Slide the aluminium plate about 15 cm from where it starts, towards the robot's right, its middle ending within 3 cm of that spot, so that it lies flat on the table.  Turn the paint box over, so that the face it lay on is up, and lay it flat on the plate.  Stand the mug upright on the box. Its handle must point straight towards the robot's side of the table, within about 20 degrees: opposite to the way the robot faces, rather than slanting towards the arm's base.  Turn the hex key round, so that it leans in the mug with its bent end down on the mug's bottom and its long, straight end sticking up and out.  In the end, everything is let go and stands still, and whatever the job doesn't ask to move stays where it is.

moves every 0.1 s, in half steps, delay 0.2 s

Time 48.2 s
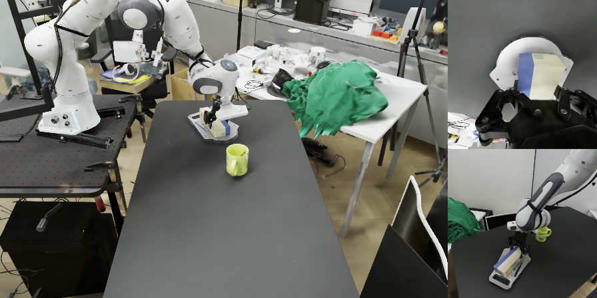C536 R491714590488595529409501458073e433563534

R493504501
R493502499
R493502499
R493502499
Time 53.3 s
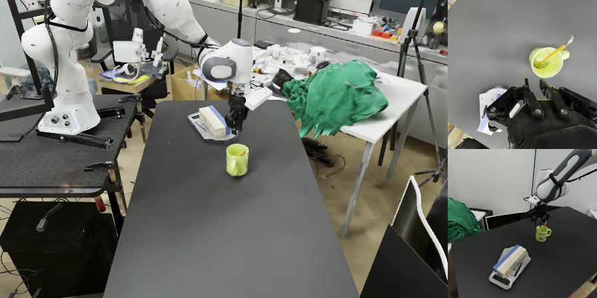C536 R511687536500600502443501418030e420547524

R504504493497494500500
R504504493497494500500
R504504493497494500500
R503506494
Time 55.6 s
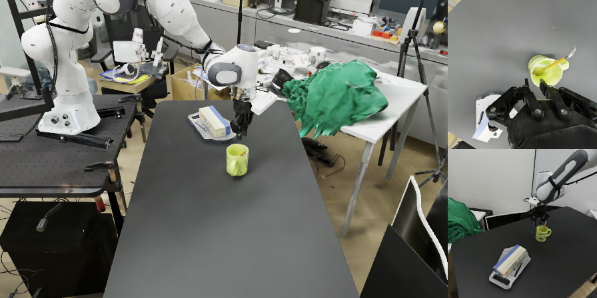C536 R516692531500600501446501416030e424553522

R514552500
R513544501
R513540501
R514534500
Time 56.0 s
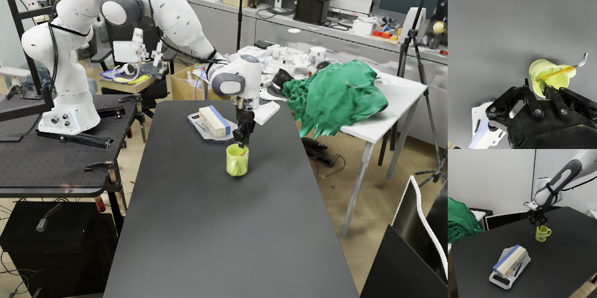C536 R517700531498600501446500416030e428559521

R513530499
R514520500499502493500
R513512501499502493500
R513506501499502493470
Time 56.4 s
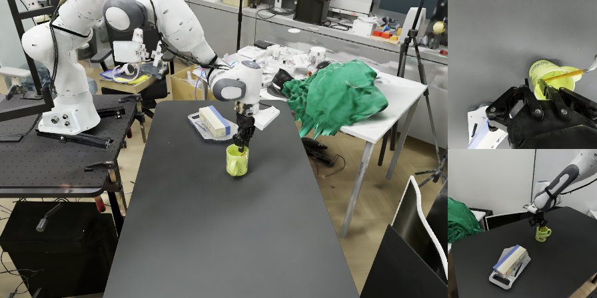C536 R517705530497600501447499415030e429562521

R511502503500502494470
R511502503499502496472
R510502501499502496482
R508502503499502496492
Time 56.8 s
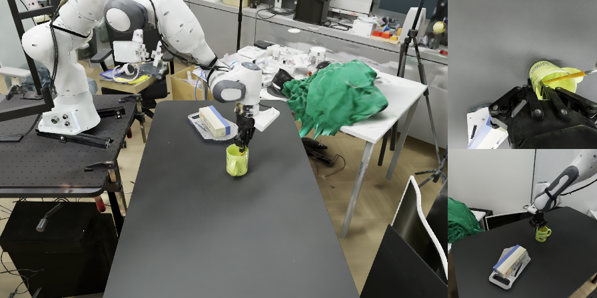C536 R518705530498600501447500415008e430563521

R506502503500502497495
R504502501500502497495
R501502501500504497495
hold
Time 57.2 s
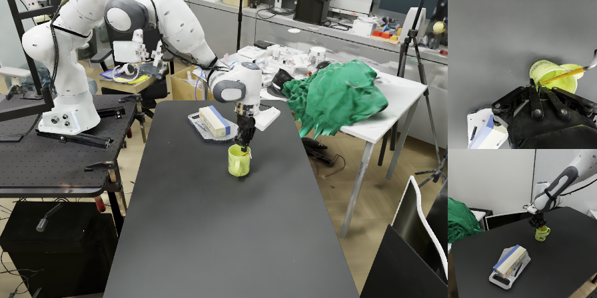C536 R519705530499600500447500415006e430563522

hold
R497502503
R497502503
R487480507
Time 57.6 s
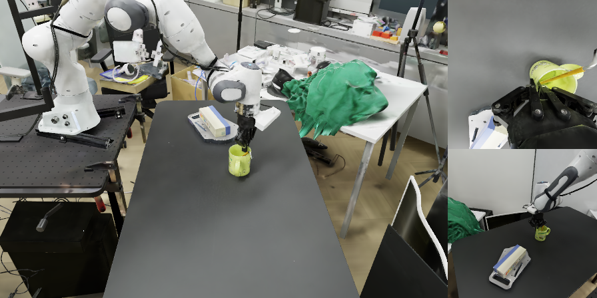C536 R519705530500600500446500416006e430563522

R479460510
R470424535501516501495
R463388556500530503495
R457372579500542503495
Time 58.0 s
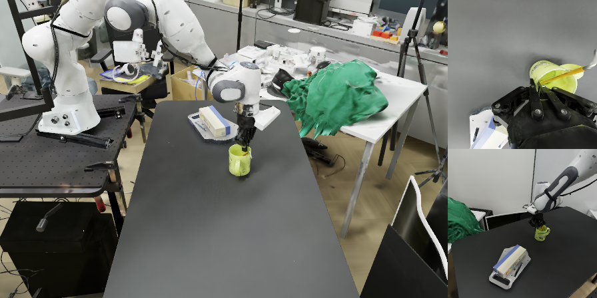C536 R519704532501600500444501417006e429561523

R453368592499548504495
R444386592497550506495
R439406586499550507495
R443428559497540508495
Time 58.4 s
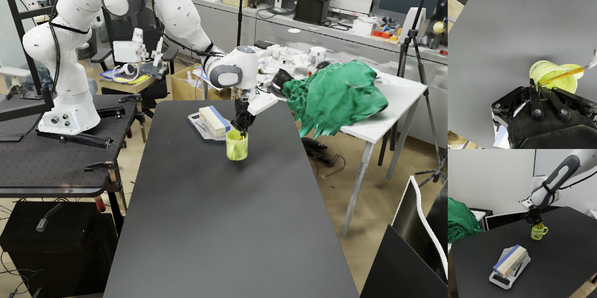C536 R517691545504600501427504432006e425552528

R445440555497542508495
R449446556497544508495
R456452544497536506495
R457454554497538506495
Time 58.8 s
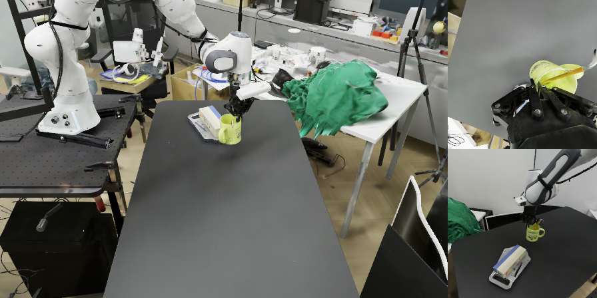C536 R512686557503600501413503450006e422546535

R456456561497544506495
R463460548499536504495
R462464555499538504495
R460468562497542503495
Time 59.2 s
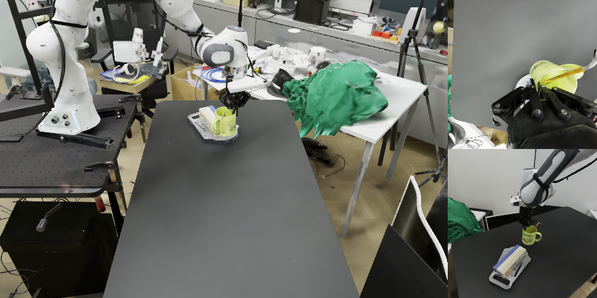C536 R508684567502600501405502468006e421543541

R467470547497534503495
R466470556499538501495
R466470565499542501495
R470470549499534501495
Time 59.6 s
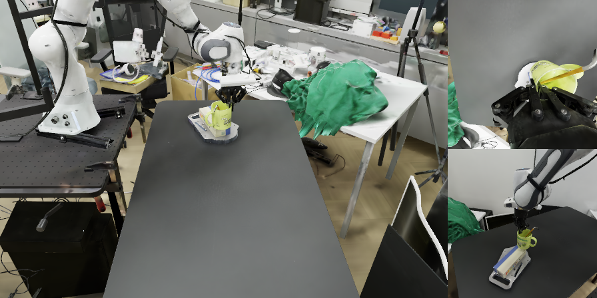C536 R505684577501600500401501486006e420542546

R467470558499536501495
R467472558500540503495
R470472547500536503495
R473480541499530501495
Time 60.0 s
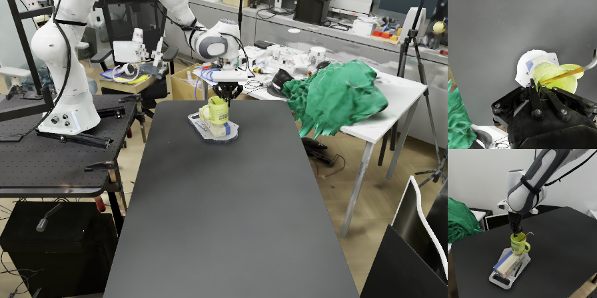C536 R502684587501600500400501506006e419542551

R476486532499526501495
R479490527499522501495
R480494523500520503495
R486498514500512503495
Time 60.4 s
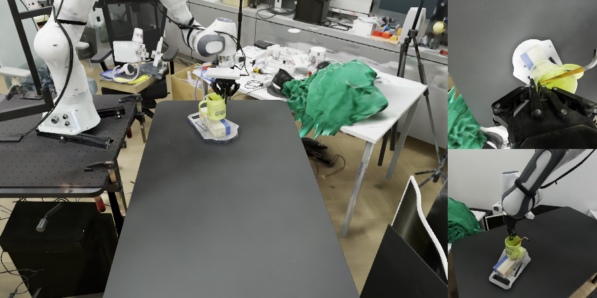C536 R499685594502600499402502520006e419542555

R490502507500508503495
R493504501
R494504500
R494504500
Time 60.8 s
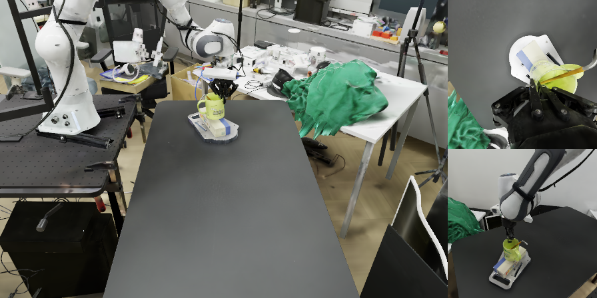C536 R498687595502600499403502525006e419543557

R496502501
R497496503
R497496503
R497496503
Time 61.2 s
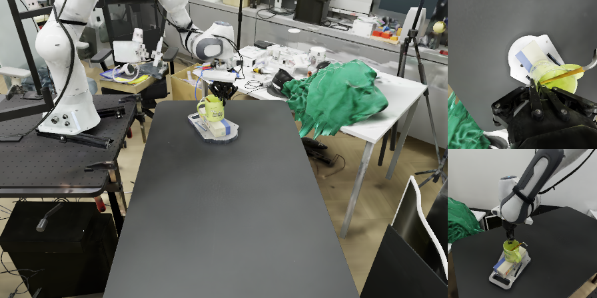C536 R498689595502600499403502526006e420544558

R497496503
R497496503
R497496503
R497496503
R497496503
R497496503
R497496503
R497496500
R499496499
R501494496
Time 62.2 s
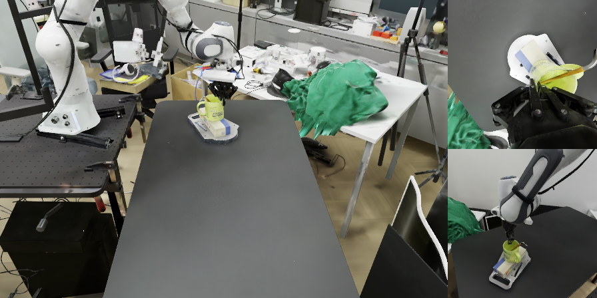C536 R497689596501600500403501526006e420544558

R503494494
R503494494
R501496496
R501496496
